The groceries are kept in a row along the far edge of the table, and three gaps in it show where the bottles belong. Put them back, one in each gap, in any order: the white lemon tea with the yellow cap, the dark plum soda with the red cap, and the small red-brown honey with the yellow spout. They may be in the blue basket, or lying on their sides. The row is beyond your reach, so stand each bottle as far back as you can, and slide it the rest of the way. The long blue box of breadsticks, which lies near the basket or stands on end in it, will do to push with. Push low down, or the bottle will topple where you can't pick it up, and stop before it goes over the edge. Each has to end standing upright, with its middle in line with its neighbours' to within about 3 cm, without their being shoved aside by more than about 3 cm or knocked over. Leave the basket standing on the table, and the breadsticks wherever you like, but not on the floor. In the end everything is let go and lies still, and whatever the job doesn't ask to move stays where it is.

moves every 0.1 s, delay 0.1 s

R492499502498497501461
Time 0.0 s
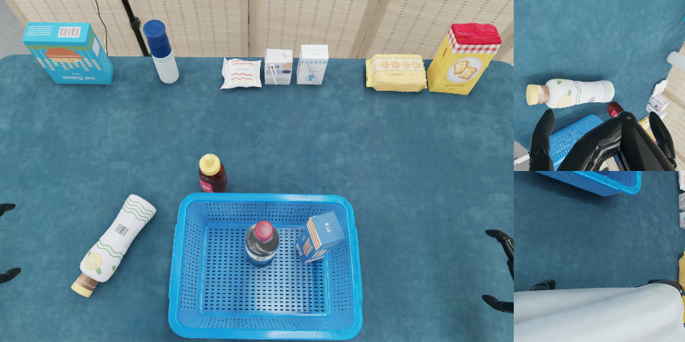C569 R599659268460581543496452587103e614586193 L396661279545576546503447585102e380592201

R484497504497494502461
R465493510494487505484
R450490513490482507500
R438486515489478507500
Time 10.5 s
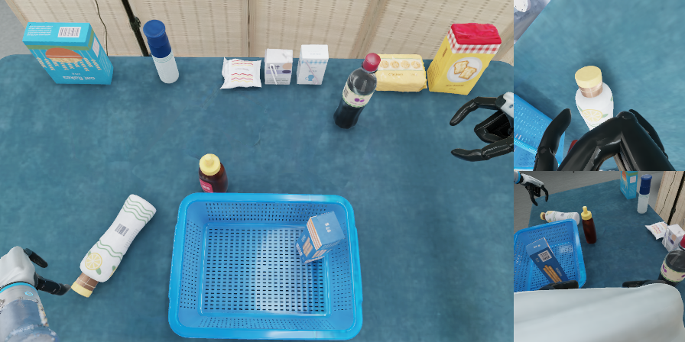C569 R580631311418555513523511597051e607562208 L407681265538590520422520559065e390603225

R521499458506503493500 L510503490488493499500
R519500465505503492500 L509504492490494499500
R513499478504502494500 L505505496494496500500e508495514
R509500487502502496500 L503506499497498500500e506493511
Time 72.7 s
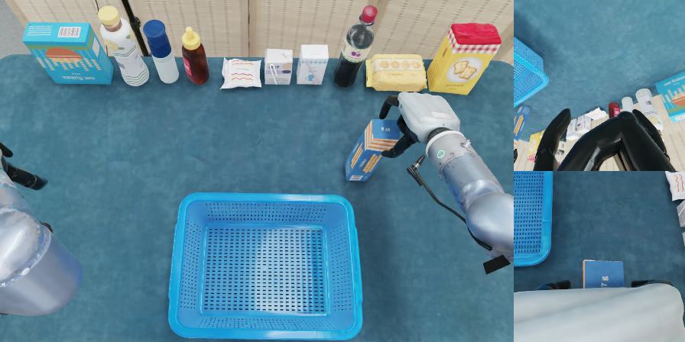C569 R561656328452587505506497600070e591569238 L414630299528588538421498561070e402588244

R500476500501500500500
R501463498502500500500
R506463487502505500500
R510473474501509500500
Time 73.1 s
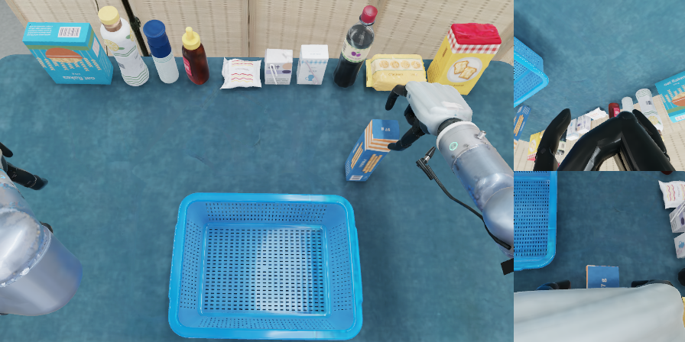C569 R561646327452587507507495600070e590562235 L414630299528588538421498561070e402588244

R513492465499512500500
R515503464499513499500
R511509472498510500500
R508506484499506500500
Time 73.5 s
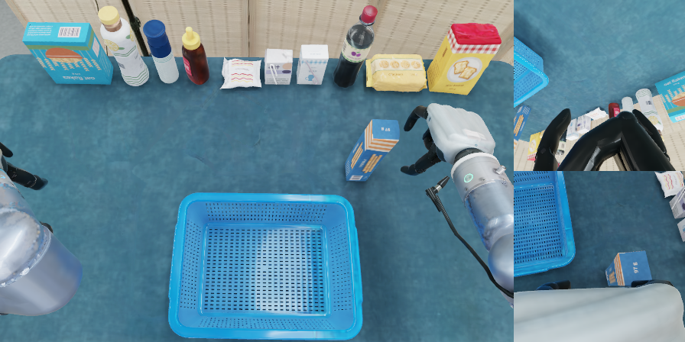C569 R565643313453587513521497598070e590554231 L414630299528588538421498561070e402588244

R505502493500503499500
R502502497
hold
hold
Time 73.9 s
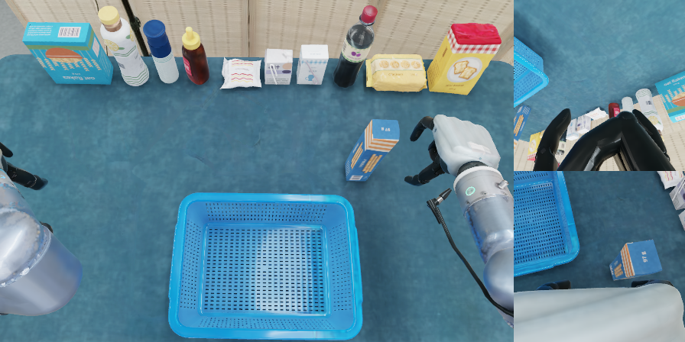C569 R566644310454588515525497597070e590554230 L414630299528588538421498561070e402588244

hold
hold
hold
hold
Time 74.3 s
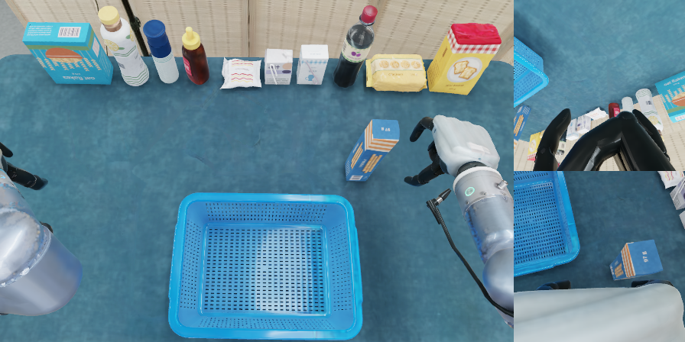C569 R566645310454588514525497597070e590554230 L414630299528588538421498561070e402588244

hold
hold
hold
hold
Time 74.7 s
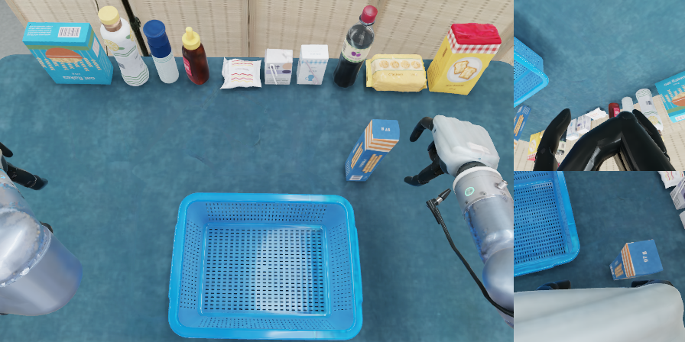C569 R566645310454588514525497597070e590554230 L414630299528588538421498561070e402588244

hold
hold
hold
hold
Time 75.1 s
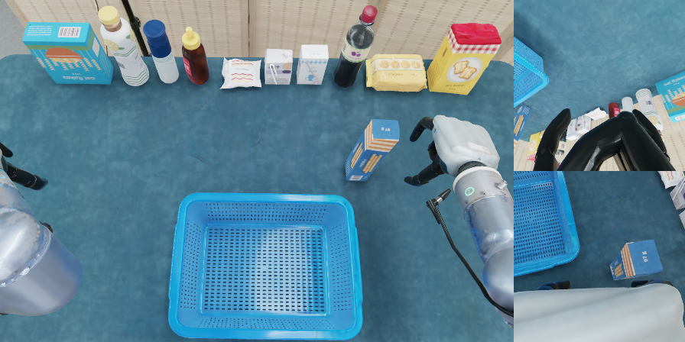C569 R566645310454588515525497597070e590554230 L414630299528588538421498561070e402588244

done
